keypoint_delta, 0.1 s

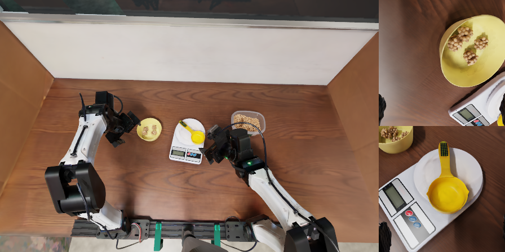R 102 746 301, -53 63 57, 73 0 68, 95. L -238 758 350, 26 95 20, 67 -32 67, 95. Camera 890, 2 89 45, 100 -2 0

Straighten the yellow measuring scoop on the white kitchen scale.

R499497501497500499503499505 L499494500504498505496503502
